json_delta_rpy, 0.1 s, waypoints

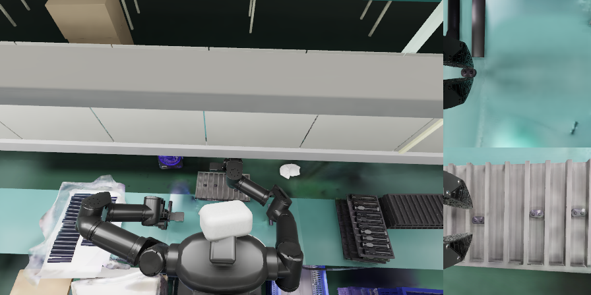R 488 -48 96, 1 0 -100, 100 -1 1, 33. L 228 327 42, 0 0 -100, -100 0 0, 12. Camera -83 7 1436, 52 1 -85, 3 -100 1

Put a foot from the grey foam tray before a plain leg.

{"right": {"position": {"x": -2.3, "y": 1.3, "z": -2.1}, "rotation": {"roll": -0.2, "pitch": 0.1, "yaw": 0.2}, "grip": 0.37}, "left": {"position": {"x": -1.0, "y": 0.0, "z": -0.5}, "rotation": {"roll": 0.6, "pitch": -0.1, "yaw": 0.2}, "grip": 0.00}}
